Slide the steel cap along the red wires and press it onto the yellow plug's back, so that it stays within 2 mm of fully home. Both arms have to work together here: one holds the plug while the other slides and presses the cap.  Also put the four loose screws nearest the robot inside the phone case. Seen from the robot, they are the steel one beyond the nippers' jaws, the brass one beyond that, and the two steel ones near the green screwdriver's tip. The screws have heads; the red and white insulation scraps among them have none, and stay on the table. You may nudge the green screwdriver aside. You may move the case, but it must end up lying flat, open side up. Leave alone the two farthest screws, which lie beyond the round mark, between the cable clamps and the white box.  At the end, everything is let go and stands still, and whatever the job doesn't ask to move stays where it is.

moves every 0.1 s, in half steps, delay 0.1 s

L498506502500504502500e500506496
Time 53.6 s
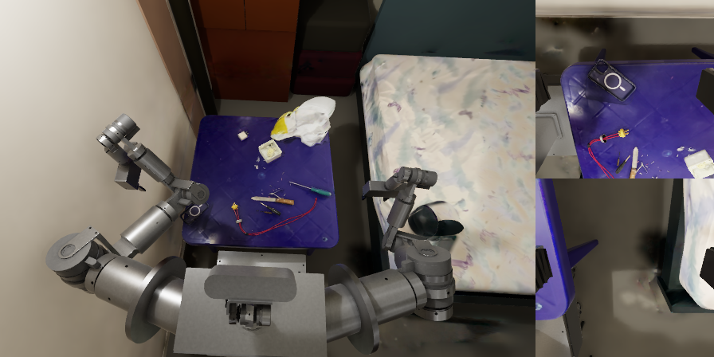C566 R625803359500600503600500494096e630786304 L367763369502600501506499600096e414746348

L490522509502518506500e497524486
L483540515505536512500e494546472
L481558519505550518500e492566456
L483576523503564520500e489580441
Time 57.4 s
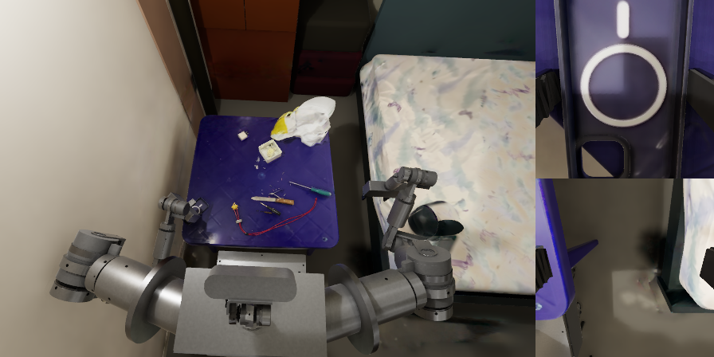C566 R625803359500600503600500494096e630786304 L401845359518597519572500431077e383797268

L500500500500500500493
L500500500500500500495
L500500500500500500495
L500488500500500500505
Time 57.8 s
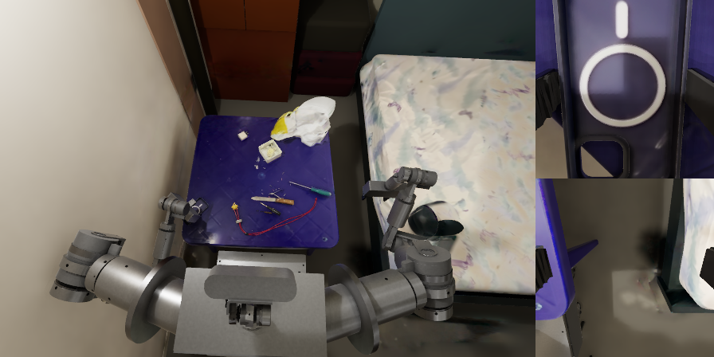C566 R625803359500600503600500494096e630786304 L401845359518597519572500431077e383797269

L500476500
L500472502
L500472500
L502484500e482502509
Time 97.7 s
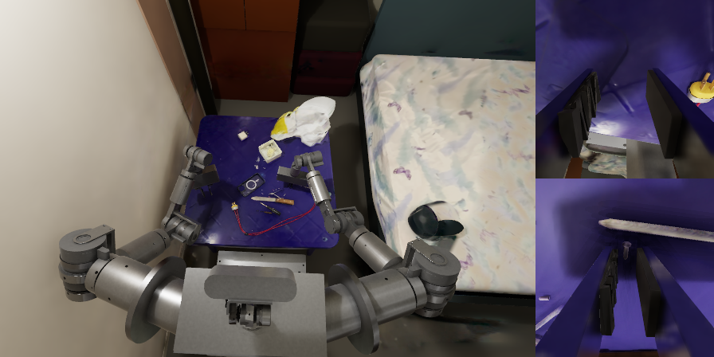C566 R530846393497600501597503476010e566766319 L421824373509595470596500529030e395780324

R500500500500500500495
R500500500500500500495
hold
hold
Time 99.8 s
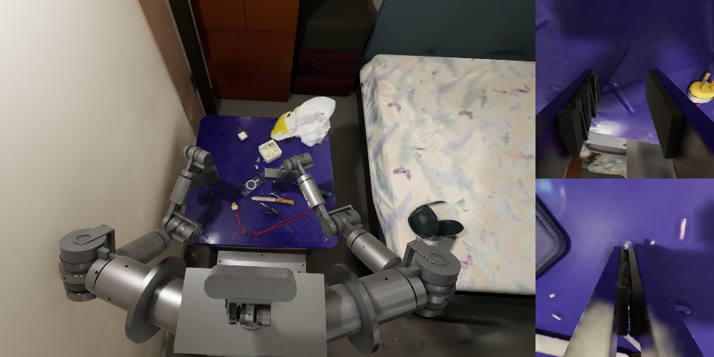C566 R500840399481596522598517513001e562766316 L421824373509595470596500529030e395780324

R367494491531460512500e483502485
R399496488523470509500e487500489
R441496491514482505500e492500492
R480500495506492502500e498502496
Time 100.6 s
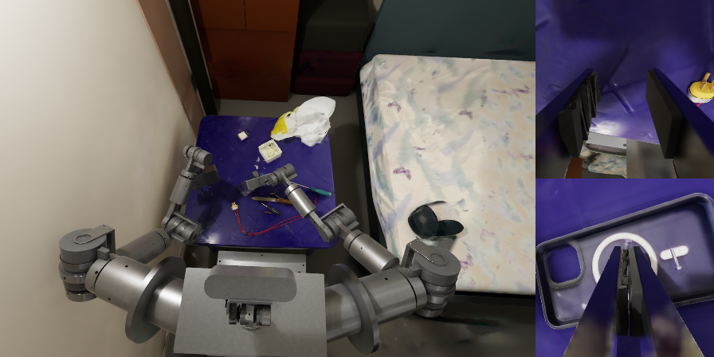C566 R477839397467588533590519540001e558767313 L421824373509595470596500529030e395780324

R500506500
R500512500
R500512500
R500512500
R500510500
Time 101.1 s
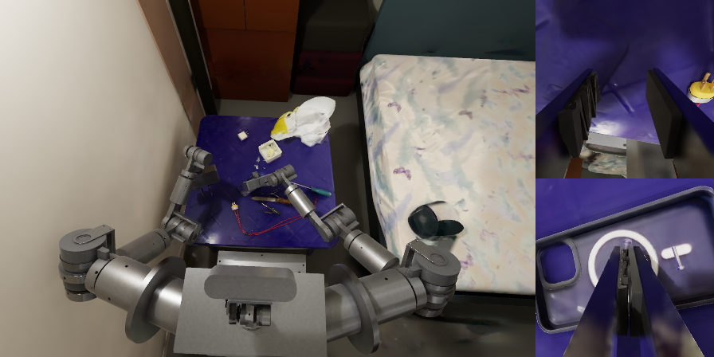C566 R477842397467588534590519540001e558767313 L421824373509595470596500529030e395780324

R500510500
R500508500
R500504500
R500502500500500500514
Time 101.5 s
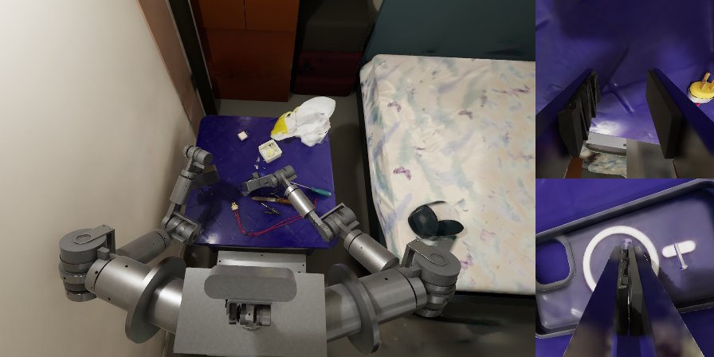C566 R477843397467588533590519540001e558767313 L421824373509595470596500529030e395780324

R500500500500500500512
hold
hold
hold
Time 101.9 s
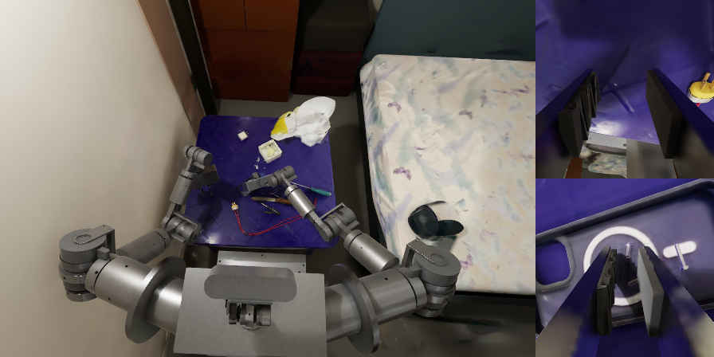C566 R477843397467588533590519540014e558767313 L421824373509595470596500529030e395780324

hold
R500488500500500500521
R500476500500500500521
R500478500
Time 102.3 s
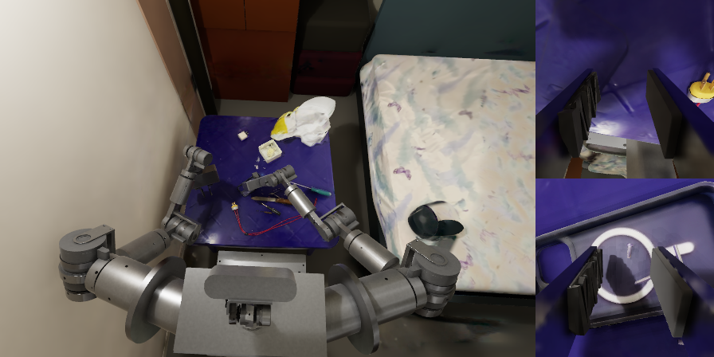C566 R477841397467588533590519540035e559767313 L421824373509595470596500529030e395780324

R500490500
Re507500510
Re507500510
R502500504
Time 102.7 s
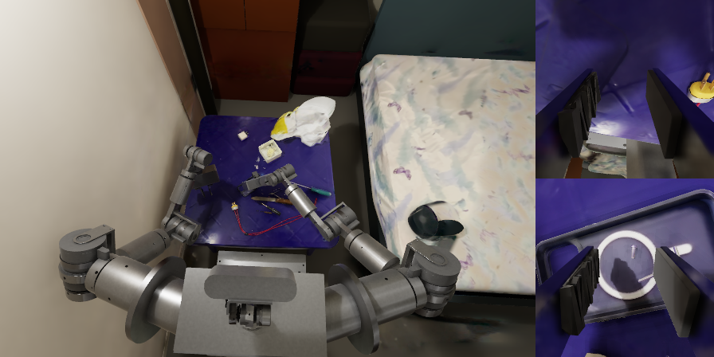C566 R477840397467588533590519540035e559767314 L421824373509595470596500529030e395780324

hold
hold
hold
hold
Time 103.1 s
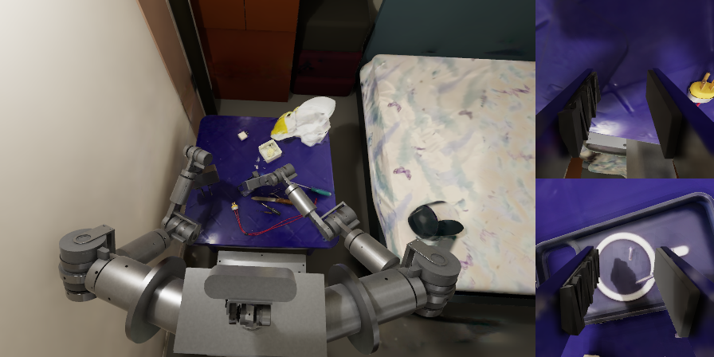C566 R477839397467588533590519540035e559767313 L421824373509595470596500529030e395780324

R504500498498504500500e498500498
R518502493496510496500e495502490
R535502488493518490500e491506482
R551502487491528488500e489508475
R567504486491536488500e486510469
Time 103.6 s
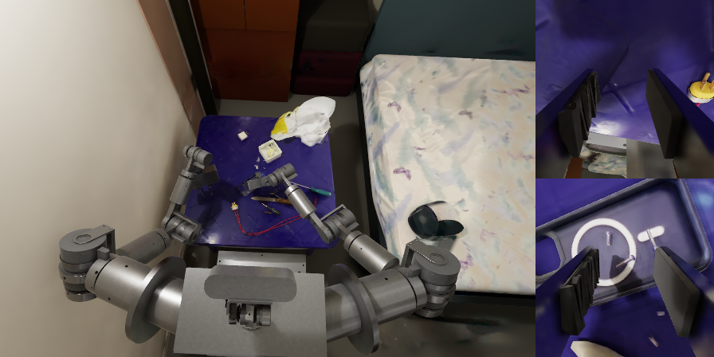C566 R485840395478592533596514525035e558768310 L421824373509595470596500529030e395780324

R581504483493542486500e486512465
R589504481493542484500e488510469
R585504481493540486500e489506475
R569502484495534490500e491504480
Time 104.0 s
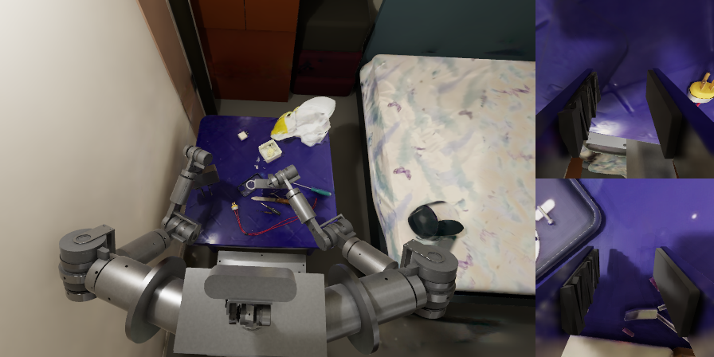C566 R505841392500595532600503492035e555770304 L421824373509595470596500529030e395780324

R541500490496520494500e493502488
R514500495498506498500e496498496
hold
hold
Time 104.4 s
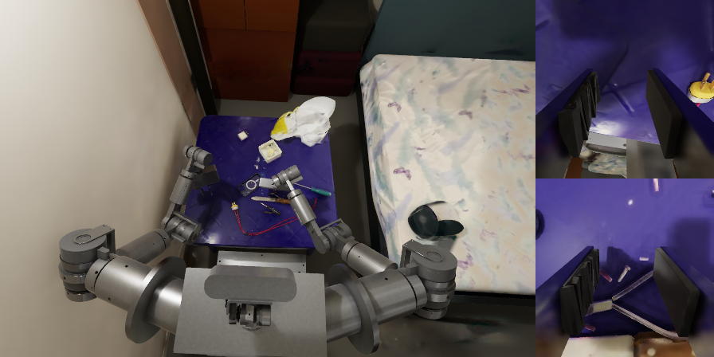C566 R511841390505595530599500483035e554770302 L421824373509595470596500529030e395780324

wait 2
R500500500500500500495
R500500500500500500495
R500500500500500500493
R500500500500500500495
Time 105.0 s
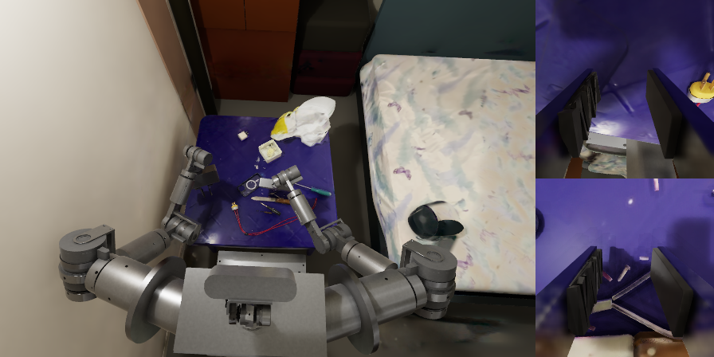C566 R511841390505595530599500483027e554771302 L421824373509595470596500529030e395780324

R500500500500500500493
R500500500500500500495
R500500500500500500493
R500500500500500500495
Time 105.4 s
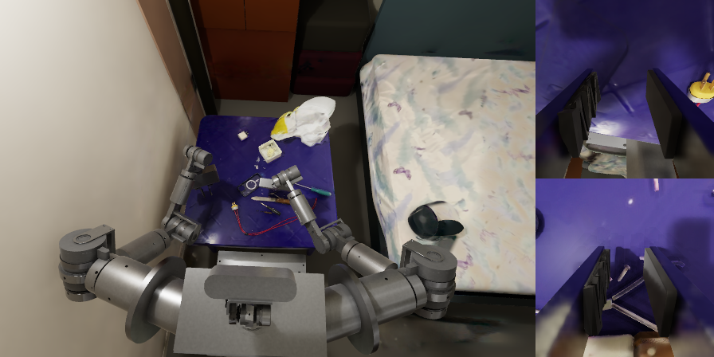C566 R511841390505595530599500483018e554771302 L421824373509595470596500529030e395780324

hold
hold
hold
R500510500502500500500
R500518500504500498500
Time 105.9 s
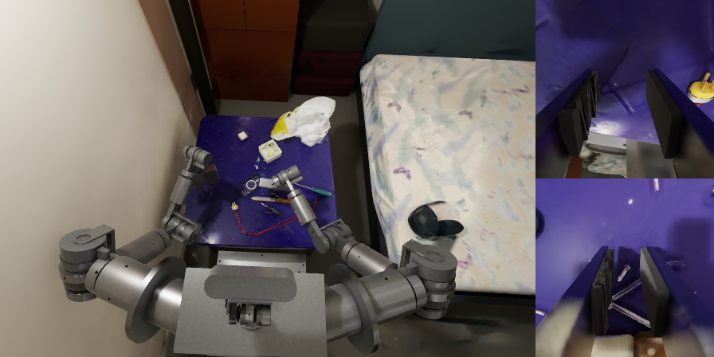C566 R510841390505595531599500484017e554771301 L421824373509595470596500529030e395780324

R500520500504500498500
R500516500504500500500
R502510498e516512503
R502508498e517508509
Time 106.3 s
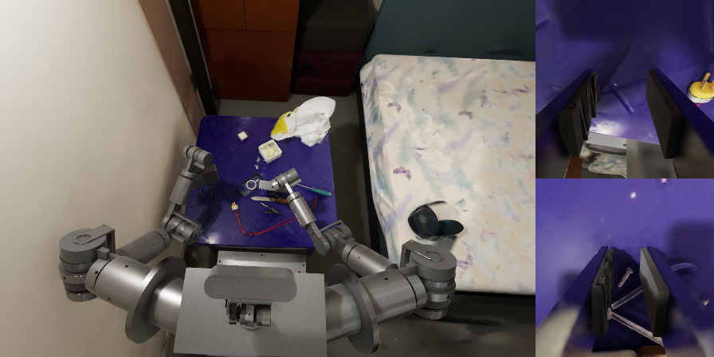C566 R510845390505594533599500484017e555772301 L421824373509595470596500529030e395780324

R504506504
R500504502500500500495
R500500500500500500495
R500500500500500500495
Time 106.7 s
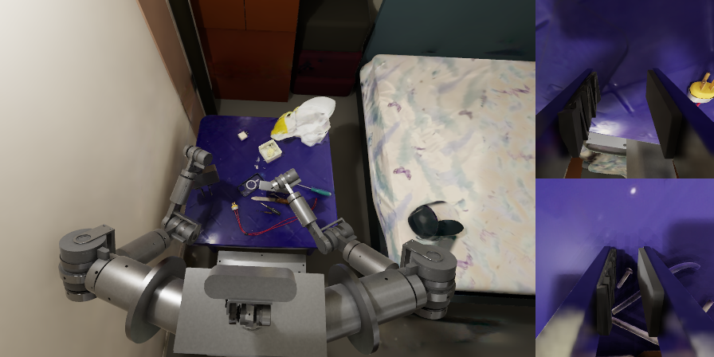C566 R510846390506594533599500484013e557773302 L421824373509595470596500529030e395780324

R500500500500500500495
R500500500500500500495
R500500500500500500495
hold
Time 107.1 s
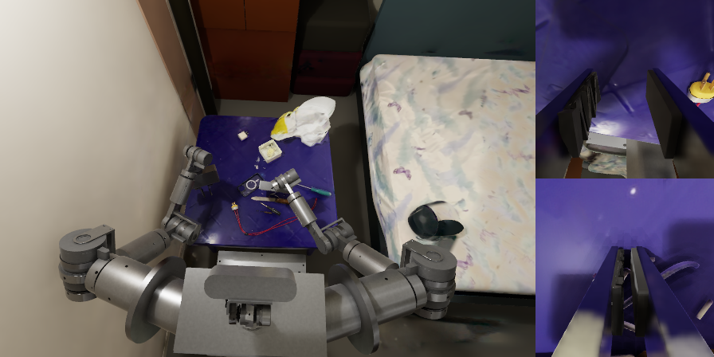C566 R510846390506594533599500484005e557773302 L421824373509595470596500529030e395780324

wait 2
R500488500500500500507
R500476500
R500474500
R500474500
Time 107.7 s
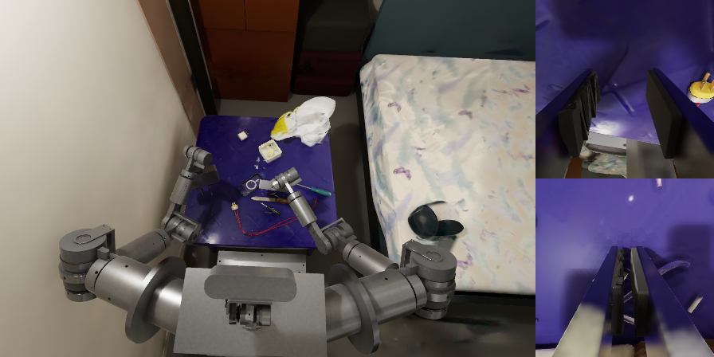C566 R511842390506594533599500484005e557773302 L421824373509595470596500529030e395780324

R498480500e511504509
R498490500e513504511
R502496504
hold
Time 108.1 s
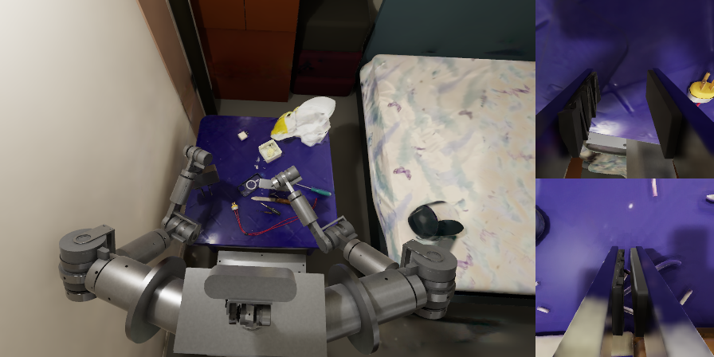C566 R510839390506594533599500484005e558773303 L421824373509595470596500529030e395780324

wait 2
R494500502502498502500e502502500
R476502509502490504500e506500508
R457504516502478508500e511498517
R443500523507470512500e517500523
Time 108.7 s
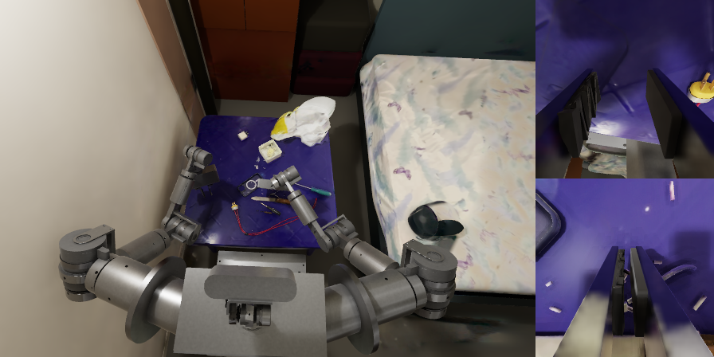C566 R505839392498594535600504493004e559773305 L421824373509595470596500529030e395780324

R435502524509466514500e522498527
R435502526509464514500e522496533
R441500527509466514500e524492537
R450500529509470514500e524492537
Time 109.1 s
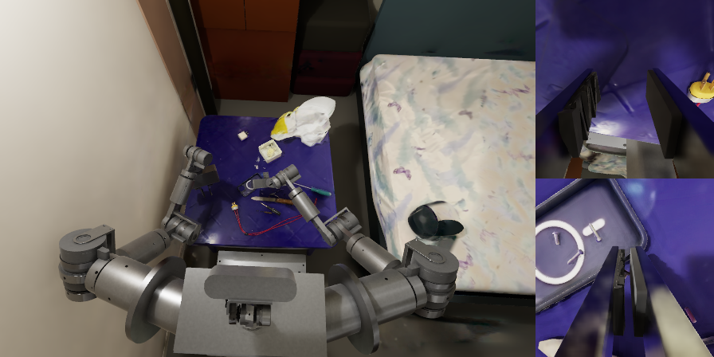C566 R489839397477590538597516521004e564772311 L421824373509595470596500529030e395780324

R462498530509474512500e524492533
R474498532511478511500e524494531
R484498529509484510500e521496525
R493498522506490506500e515494519
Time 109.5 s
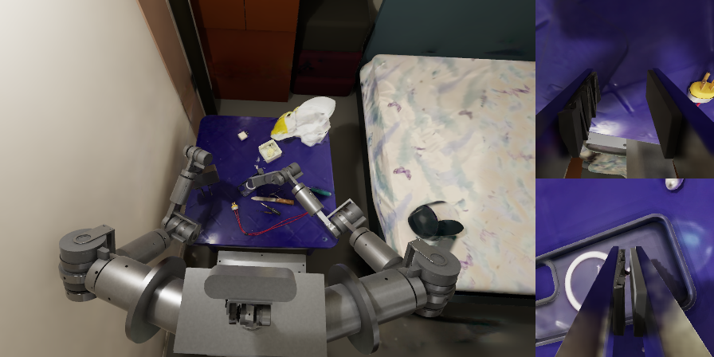C566 R482839404462584539590522538004e569771317 L421824373509595470596500529030e395780324

R497498514504494504500e509496512
R500500504e502498504
hold
R500500500500500500507
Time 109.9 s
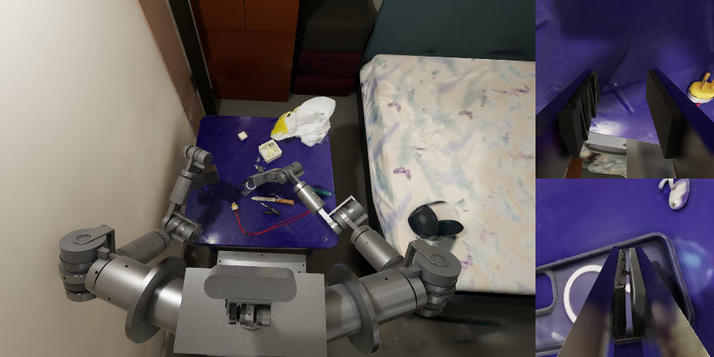C566 R482839405460583539588523541003e570770319 L421824373509595470596500529030e395780324

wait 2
R500506500
R500512500
R498514500
R498512500
R500510500
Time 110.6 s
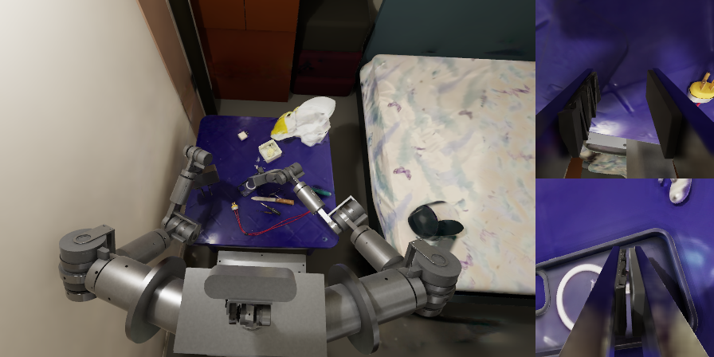C566 R482841406460583539588523541003e570770319 L421824373509595470596500529030e395780324

R500510500
R500508500
R500504500
R500502498500500500514
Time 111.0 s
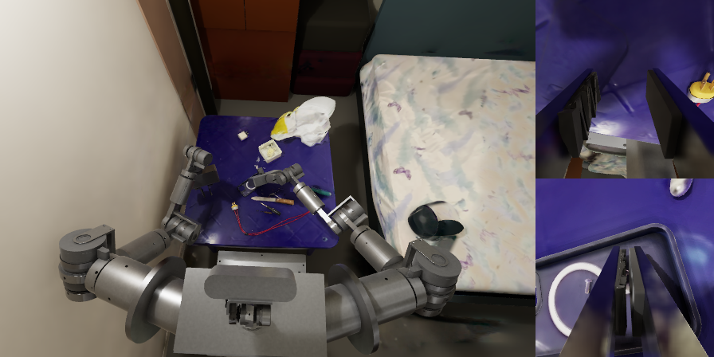C566 R482843406460583539588523541003e570770319 L421824373509595470596500529030e395780324

R498500498500500500511
hold
hold
hold
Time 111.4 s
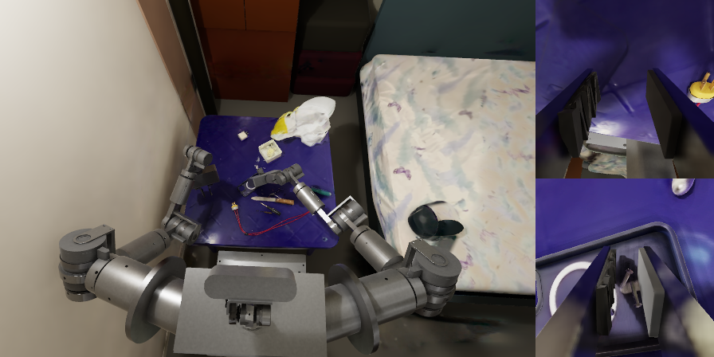C566 R481843405460583539588523541014e570770319 L421824373509595470596500529030e395780324

hold
R500488500500500500520
R500476500500500500520
R502478502
R500490502
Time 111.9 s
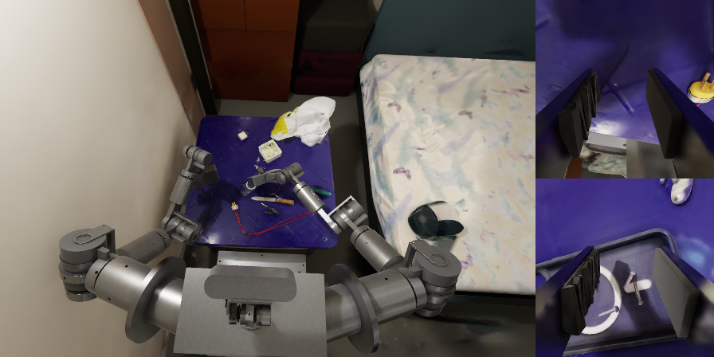C566 R481839405460583539588523541034e570770319 L421824373509595470596500529030e395780324

hold
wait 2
R506498500500500498500e502500500
R518492497496500494500e508500504
R536484494492502492500e515500509
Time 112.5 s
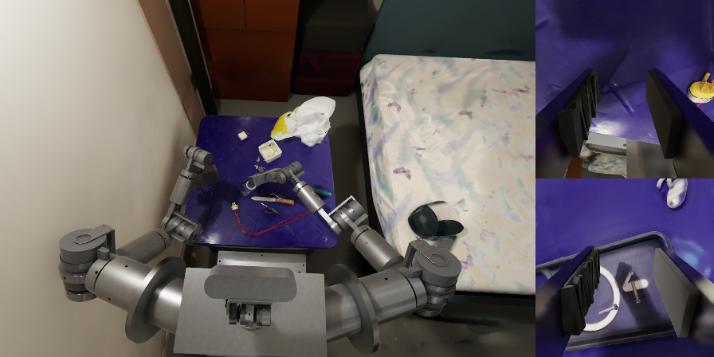C566 R483839405461584539589522541034e571770320 L421824373509595470596500529030e395780324

R552474493491502488500e525504511
R565470488489502485500e527502515
R577464486487504483500e531502516
R585460481487506483500e535502516
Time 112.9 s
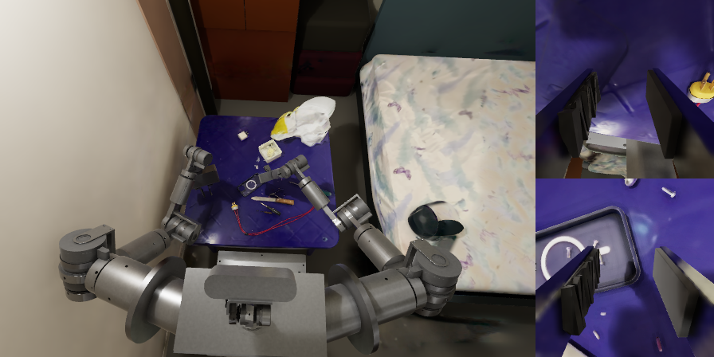C566 R498832401473592530592515537034e576771323 L421824373509595470596500529030e395780324

R589458479489506483500e535502516
R589458477489506481500e533500514
R583460475491506482500e529498514
R571464478493506486500e527500511
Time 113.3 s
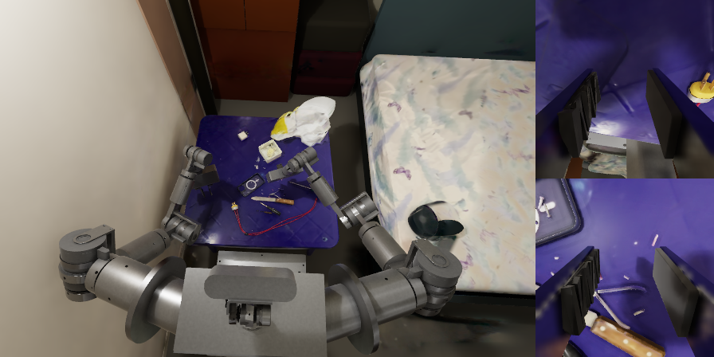C566 R517823396488597523595505532034e583771326 L421824373509595470596500529030e395780324

R553474483493506488500e519498509
R530484490498504492500e510498505
R510494497e504502500
hold
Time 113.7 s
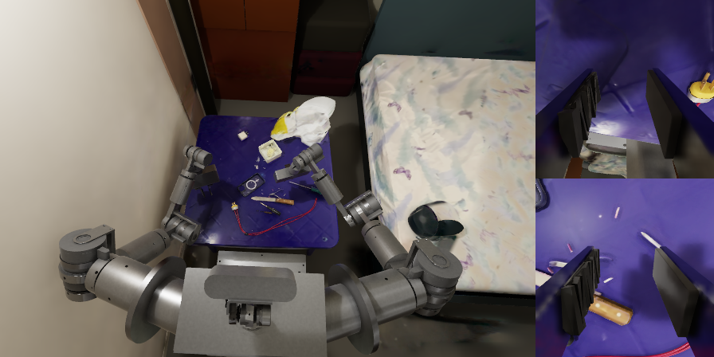C566 R525819393494598520596499529034e586770327 L421824373509595470596500529030e395780324

hold
hold
hold
hold
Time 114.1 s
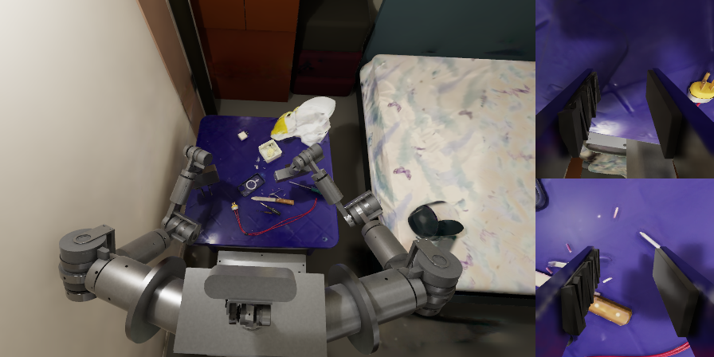C566 R525819393494598520596499529034e586770327 L421824373509595470596500529030e395780324

hold
hold
hold
hold
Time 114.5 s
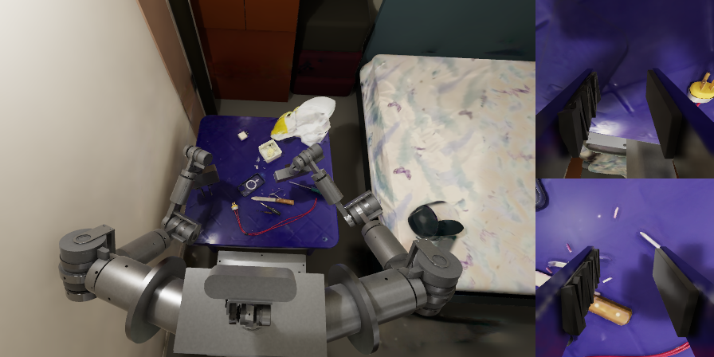C566 R525819393494598520596499529034e586770327 L421824373509595470596500529030e395780324

hold
hold
hold
hold
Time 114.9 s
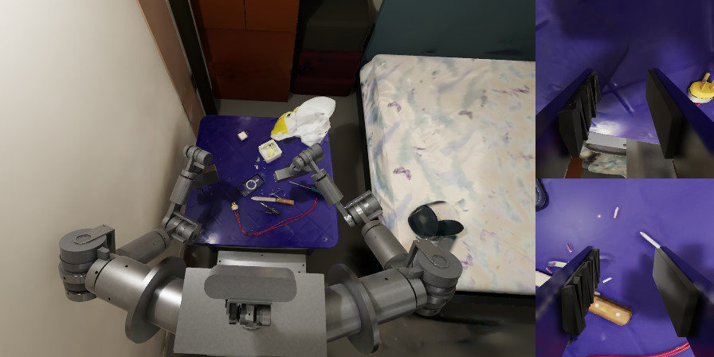C566 R525819393494598520596499529034e586770327 L421824373509595470596500529030e395780324

done
